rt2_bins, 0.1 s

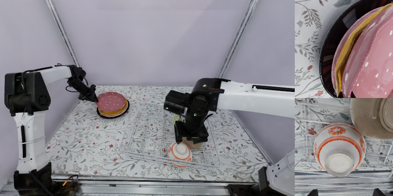R 146 -138 151, -1 -1 -100, 0 -100 1, 63. L 459 360 93, 9 -41 -91, 16 -89 42, 6. Camera -93 8 579, 77 2 -64, 2 -100 -1

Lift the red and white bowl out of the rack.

0 128 128 126 128 128 128 85 128 128 126 128 128 128 255
